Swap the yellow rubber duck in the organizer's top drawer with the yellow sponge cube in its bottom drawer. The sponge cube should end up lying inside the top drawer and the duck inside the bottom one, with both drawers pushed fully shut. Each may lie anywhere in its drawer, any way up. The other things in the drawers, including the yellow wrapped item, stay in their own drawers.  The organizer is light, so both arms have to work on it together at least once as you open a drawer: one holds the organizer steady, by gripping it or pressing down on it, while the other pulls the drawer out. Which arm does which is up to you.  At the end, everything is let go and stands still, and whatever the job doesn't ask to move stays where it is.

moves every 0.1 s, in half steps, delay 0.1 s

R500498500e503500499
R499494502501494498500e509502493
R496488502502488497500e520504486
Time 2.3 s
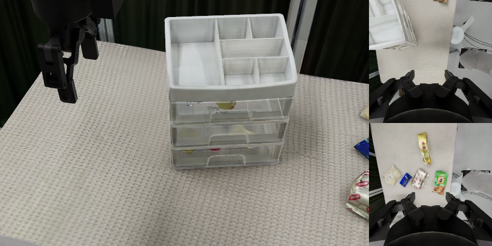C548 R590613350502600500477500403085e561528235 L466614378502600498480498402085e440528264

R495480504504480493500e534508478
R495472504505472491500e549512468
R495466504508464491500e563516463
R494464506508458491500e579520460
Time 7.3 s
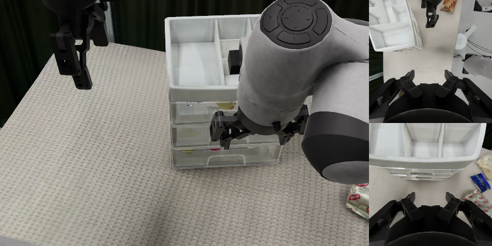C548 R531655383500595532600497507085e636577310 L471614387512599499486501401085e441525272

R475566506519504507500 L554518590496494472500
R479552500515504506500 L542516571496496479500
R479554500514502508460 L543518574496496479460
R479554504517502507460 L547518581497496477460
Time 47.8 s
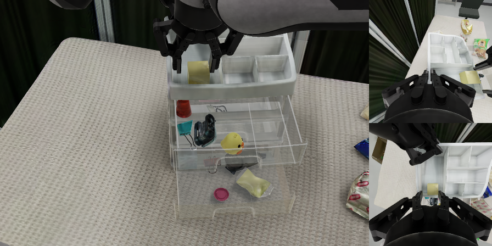C548 R507630404496599514600503506045e608559327 L510633436561579503504501400005e458527330

R511494520508498491500
R511490516507498492500
R514490513507498492500
R514490513507498492500
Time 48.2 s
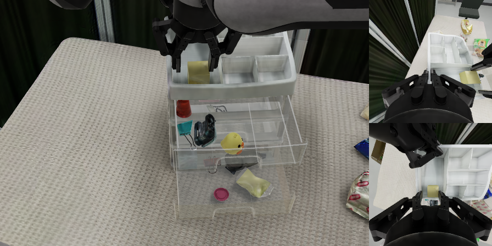C548 R507630405496599514600503506045e607559327 L510633436561579503504501400005e458527330

R512490512507498492500
R511490509505500491500
R510492503504500493500
R506492501503500495500
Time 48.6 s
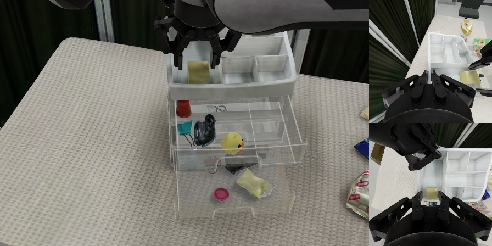C548 R508630407498599517600500507045e607559327 L510633436561579503504501400005e458527330

R504494500
R503496499
R501498498
hold
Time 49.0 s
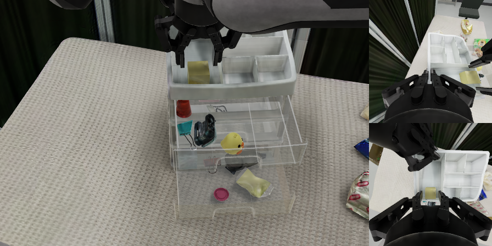C548 R509629407500598518600498507045e606558327 L510633436561579503504501400005e458527330

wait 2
R499506497
R499512497
R501518498
R501524498
R499530497
R498534496
R493534496
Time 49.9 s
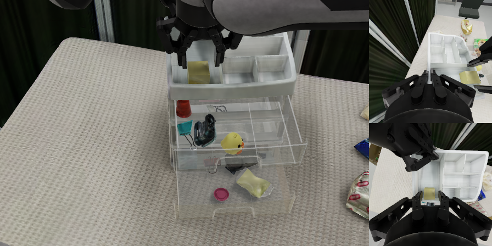C548 R510631407502598518600497507045e606558327 L510633436561579503504501400005e458527330

R490534497
R489528496
R488522497499502506500
R486518496499502506460
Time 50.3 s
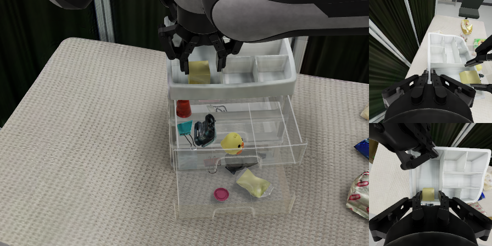C548 R510633407503598518600495507045e606558327 L510633436561579503504501400005e458527330

R485516498499502509460
R487516499499502509460
R487516499499502509467
R488514497500502507474
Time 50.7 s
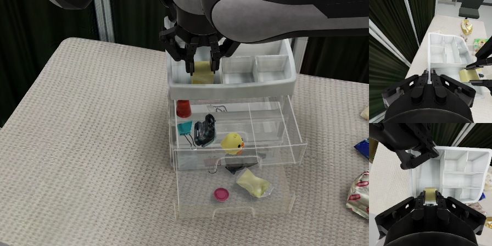C548 R510633407502598518600496508026e606558327 L510633436561579503504501400005e458527330

R490512497499502506474
R490510497500502504474
R491510495
R491510495
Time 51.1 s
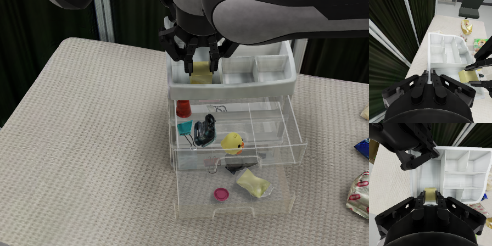C548 R510634407502598518600497507026e606559328 L510633436561579503504501400005e458527330

R491510495
R491510495
R493510496
R493510496
R493510496
R494510494
R494510494
R494510494
R494510494
R494510494
R493464491
R493418489
R514408469495500504490
R542412448490502501490
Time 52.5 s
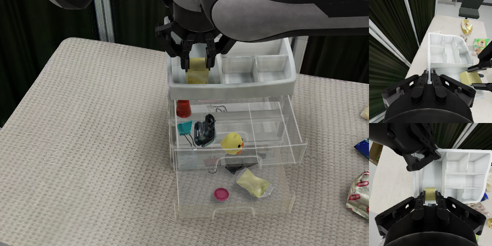C548 R507628407499598519600500507026e608558326 L510633436561579503504501400005e458527330

R561434443488502497490
R575466431487500495490
R580488419487498495490
R580500410484496495490
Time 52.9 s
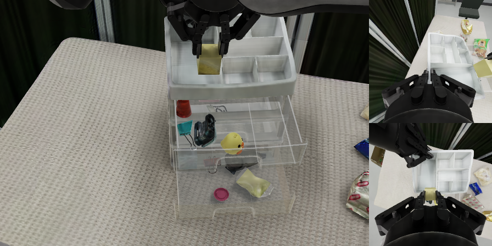C548 R514621402499599517600500504026e612556322 L510633436561579503504501400005e458527330

R562502423486494496490
R563510428486494496490
R566520427485494498490
R571526426485494498490
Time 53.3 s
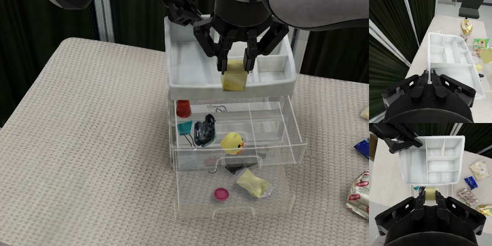C548 R524623393500599513600499503026e621557314 L510633436561579503504501400005e458527330

R558520437487494499490
R551524449489494498490
R542524460489494498490
R538526467492494498490
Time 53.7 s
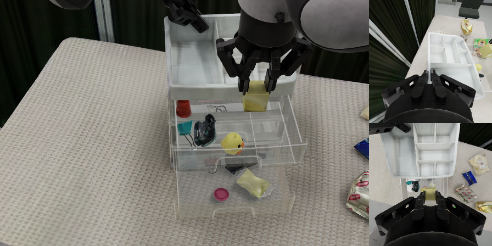C548 R531627387500600509600500503026e626559309 L510633436561579503504501400005e458527330

R534526474493494496490
R533524480495496497490
R531522483495496497490
R529520487497494498490
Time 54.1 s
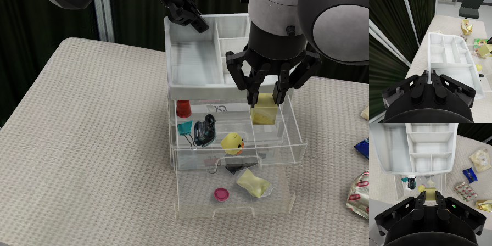C548 R534631385500600506600500503026e629561308 L510633436561579503504501400005e458527330

R528518488498494496490
R525518489499494497490
R525516489499494497490
R521512492
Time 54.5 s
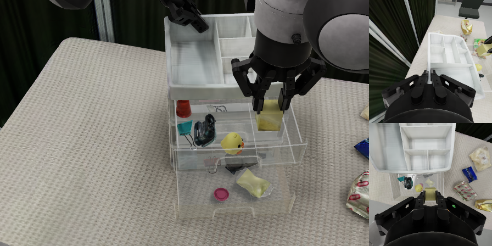C548 R536633384501600506600499503026e630562307 L510633436561579503504501400005e458527330

R517508491
R515504495
R512502495
R512502495
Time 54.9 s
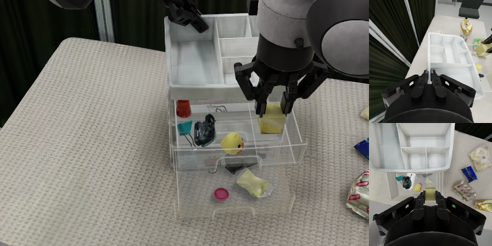C548 R537634384501600506600499503026e631562306 L510633436561579503504501400005e458527330

R512502495
R512502495
R509500496
R504500498
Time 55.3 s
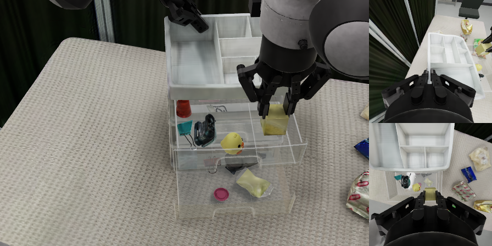C548 R538634383501600505600499505026e631562305 L510633436561579503504501400005e458527330

hold
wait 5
R500520500
R500538500
R499544502
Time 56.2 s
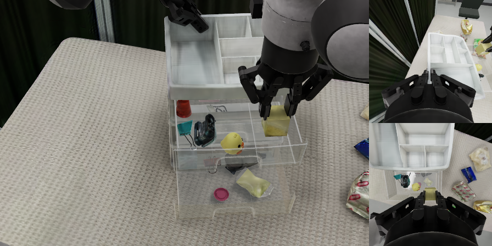C548 R538635383501600506600499506026e632563305 L510633436561579503504501400005e458527330

R499550502
R498546503
R498542503
R495538504
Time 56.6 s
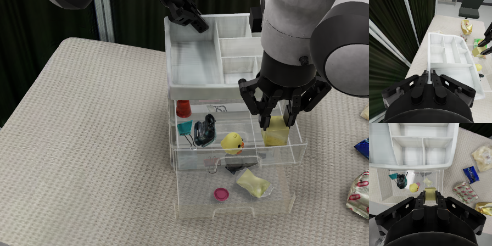C548 R539641383501600506600499507026e632564305 L510633436561579503504501400005e458527330

R494534503
R493528505
R493528505
R493528505
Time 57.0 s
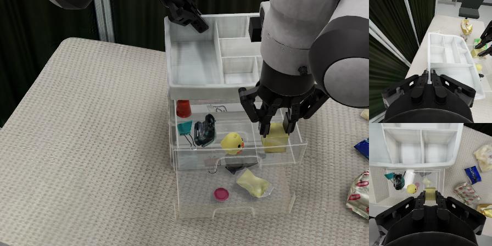C548 R539645383501600506600499508026e632564306 L510633436561579503504501400005e458527330

R493526505
R492522502
R492516502
R491512504500506500490
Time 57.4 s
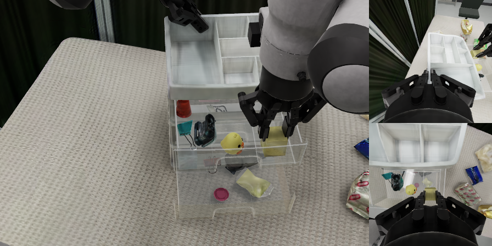C548 R539647383501600506600499508026e632565306 L510633436561579503504501400005e458527330

R493510505500506500490
R493510505500506500514
R493510505499504502513
R495506504499504502513
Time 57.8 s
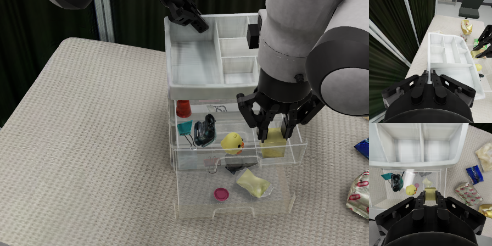C548 R538648383501600506600498506032e632565307 L510633436561579503504501400005e458527330

R497502505499502502507
R504500505
R504498505
R505498503
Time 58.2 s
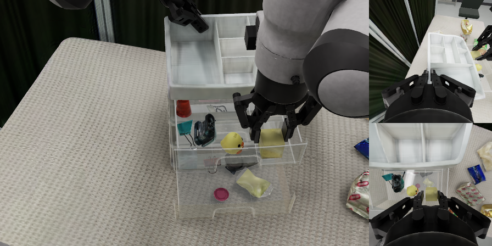C548 R537648383500600506600499505039e631565308 L510633436561579503504501400005e458527330

R506498501
R504500500
R504500500
R505500499
R505500499
R505500499
R505500499
R505500499
R505500499
R505500499
R505500499
R505500499
R503458499
R500418500499498497500
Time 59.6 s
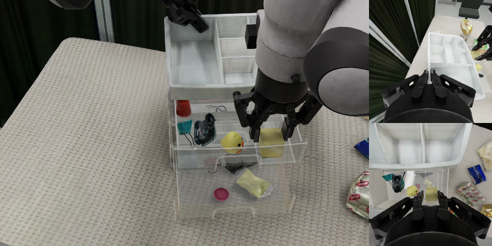C548 R538648383501600505600499505039e631565308 L510633436561579503504501400005e458527330

R483420502498482499500
R462438498496468502500
R445472495494458503507
R433492491489452503507
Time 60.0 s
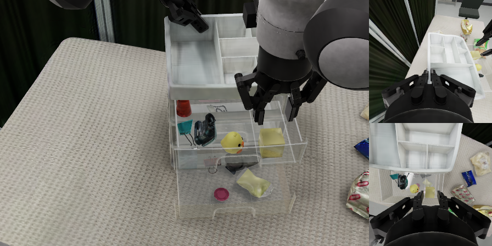C548 R537638385503600507598496517041e630564309 L510633436561579503504501400005e458527330

R426500492488450505505
R422502494488450505500
R440500495490464506500
R447508495490470506500
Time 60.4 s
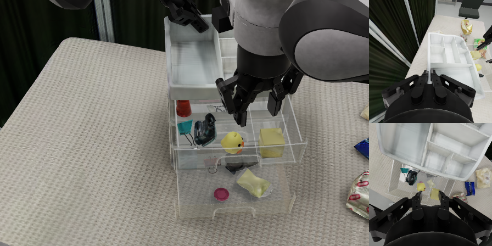C548 R529639385504600505591494540046e626565315 L510633436561579503504501400005e458527330

R456512493489474507500
R460514493490478508500
R466516491492486509500
R470516492493492508500
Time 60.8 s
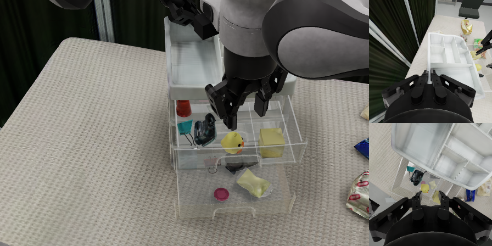C548 R526641385504600502586495550046e624566318 L510633436561579503504501400005e458527330

R475516492495496509500
R475518495498498508500
R476518498498498508500
R473518498499498509500
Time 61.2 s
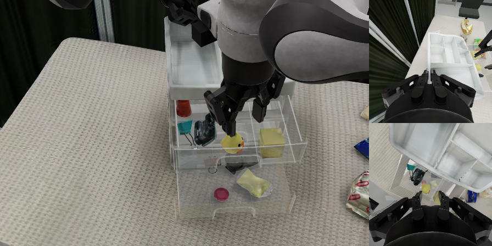C548 R527644385505600500586496551046e624567319 L510633436561579503504501400005e458527330

R472512500499498509500
R472506500501498510500
R471502502501498510500
R471500502501498510500
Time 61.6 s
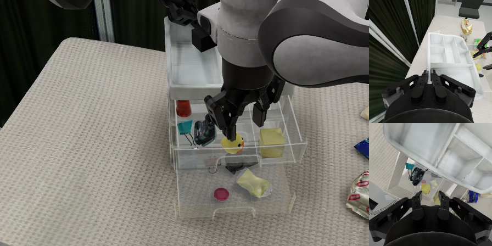C548 R527645384505600499586496551046e623567320 L510633436561579503504501400005e458527330

R471500502501498510500
R471500502501498510500
R476500502502500508500
R483500502501500505500
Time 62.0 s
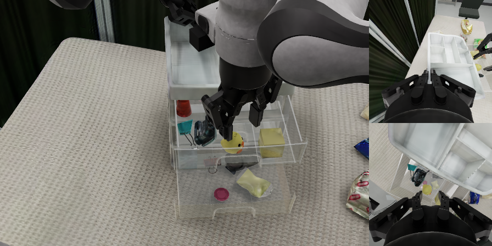C548 R524645384503600500585498552046e623568320 L510633436561579503504501400005e458527330

R491500499
hold
hold
hold
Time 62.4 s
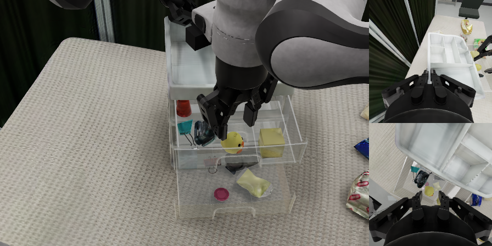C548 R523645385501600500585499552046e623568321 L510633436561579503504501400005e458527330

hold
R501506498
R501512498
R500518500
R498514499
R497516498
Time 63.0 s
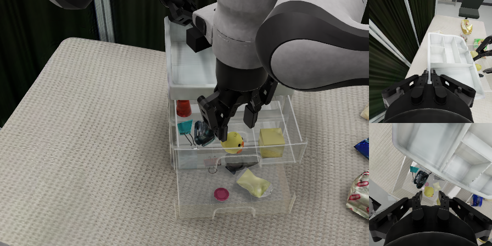C548 R523647385501600500585499552046e623568321 L510633436561579503504501400005e458527330

R497516498
R497518498
R498514496
R498516496
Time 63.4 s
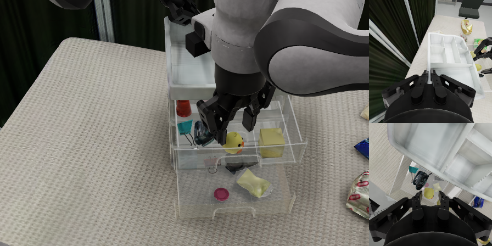C548 R523649385501600500585499552046e623569321 L510633436561579503504501400005e458527330

R498516496
R498520496
R498516496
R497510494
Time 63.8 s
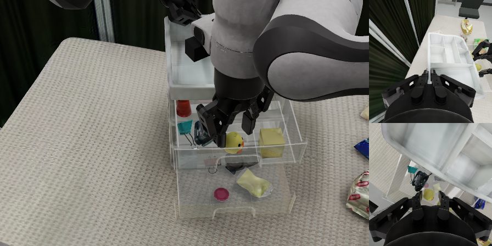C548 R523652385501600500585499553046e623570322 L510633436561579503504501400005e458527330

R497504494
R498500496502502501460
R498500496502502501460
R499500497502502501460
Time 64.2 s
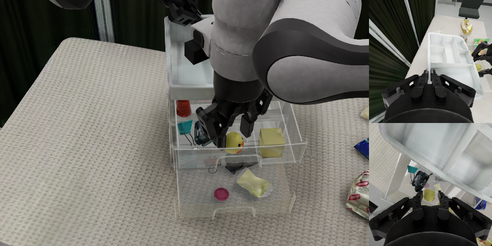C548 R523652385501600500585499553039e623570322 L510633436561579503504501400005e458527330

R500500496502504501466
R500500496500502500475
R502500497500502500475
R502498497500500500475
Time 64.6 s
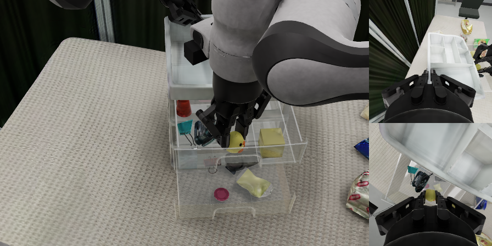C548 R522652385501600500586499552025e623570322 L510633436561579503504501400005e458527330

hold
hold
hold
hold
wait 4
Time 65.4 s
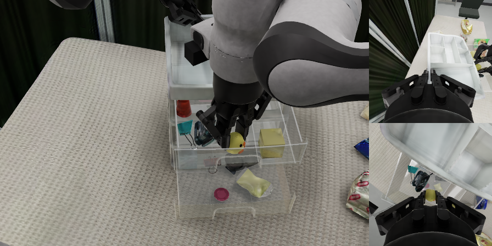C548 R523652384501600500586499552025e623570322 L510633436561579503504501400005e458527330

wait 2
R499454502
R500406500
R503370490501502498490
R509354480
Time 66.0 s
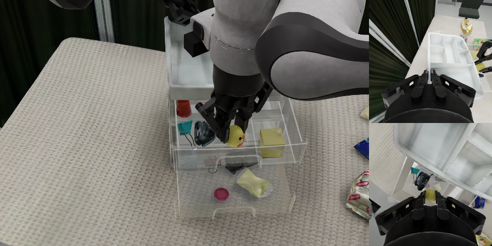C548 R522643385499600503586499551025e624569320 L510633436561579503504501400005e458527330

R516398454504506498490
R521448429507508495490
R522492406510510494490
R520512414506508494490
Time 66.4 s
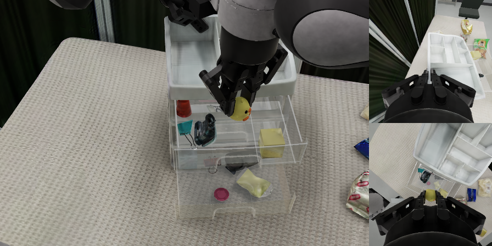C548 R523629378498600508587498548025e628565313 L510633436561579503504501400005e458527330

R516518414509510496490
R513518415512510500490
R511518409516512500490
R509514429513508501490
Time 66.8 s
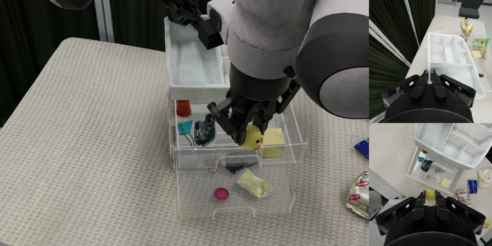C548 R526631366500599513590494543025e633564304 L510633436561579503504501400005e458527330

R504542454511506502490
R500568477508506502490
R498584487505504503490
R496590507503504502490
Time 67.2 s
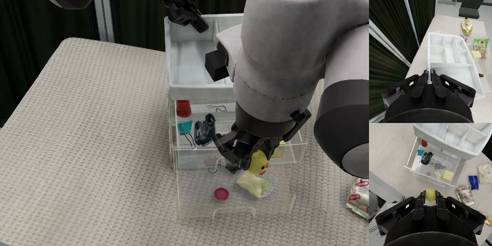C548 R527637360501598520591491540025e636565299 L510633436561579503504501400005e458527330

R495588525503504502490
R493560552
R491532571
R488512588504502498490
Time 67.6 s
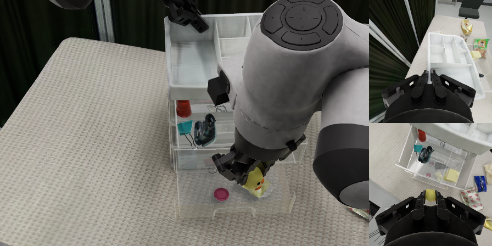C548 R527646363498598522592493539025e636568301 L510633436561579503504501400005e458527330

R487504601509500496490
R488506604514498496490
R490508603515498495490
R494508578511498493490
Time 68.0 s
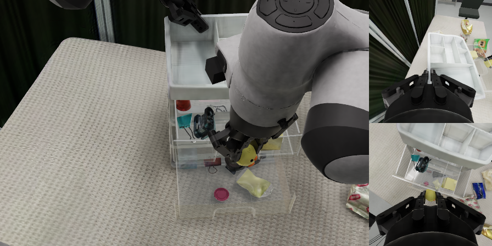C548 R526646377497596527593493536025e634569306 L510633436561579503504501400005e458527330

R495506571511496493490
R495506569511496493490
R497506568511496493490
R499506557509498493490
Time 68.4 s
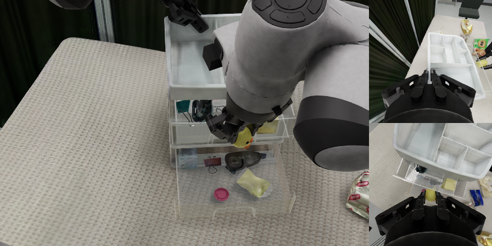C548 R525646384497595532593491536025e632569309 L510633436561579503504501400005e458527330

R497506552506498494490
R498506547504498493490
R499506546502498492490
R499506546502496492490
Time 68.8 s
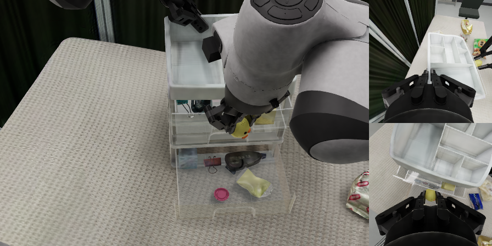C548 R525646389497594534593491535025e631569311 L510633436561579503504501400005e458527330

R498506543502496492490
R498506543502496492490
R499506541502496492490
R499506537501494491490
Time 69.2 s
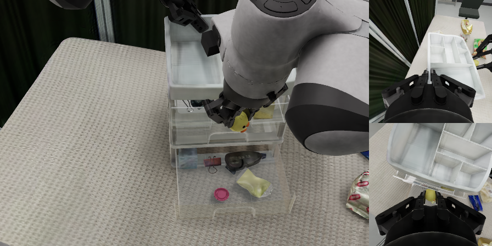C548 R525646392497594534593491535025e630569313 L510633436561579503504501400005e458527330

R501506531501494491490
R499506525500494493490
R500506521500496493490
R501506519501496494490
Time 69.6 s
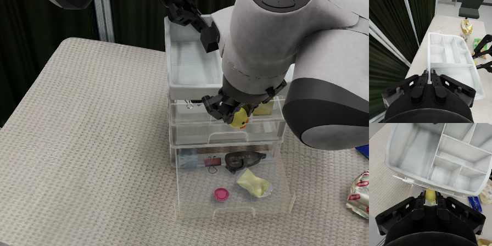C548 R525646393497594534593490535025e629569314 L510633436561579503504501400005e458527330

R501506519501496494490
R500504516501496494490
R500502512501498494490
R500502507
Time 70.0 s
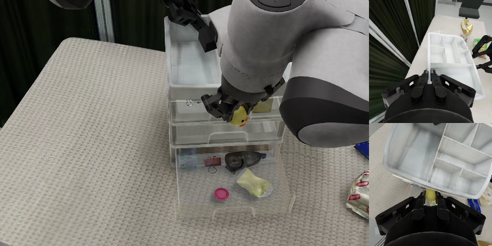C548 R524647395498594535592488536025e628568315 L510633436561579503504501400005e458527330

R501500505
R501500505
R501500505
R501500505
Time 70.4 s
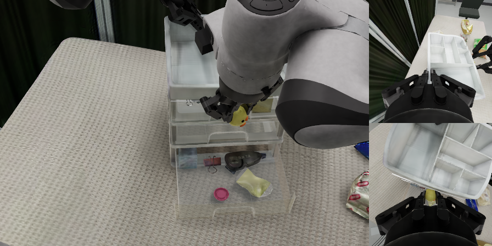C548 R525647395500593536592486537025e626566315 L510633436561579503504501400005e458527330

R501500505
R492510479488492500490
R482520452481482496490
R479522446480480495490
R470534436477474496490
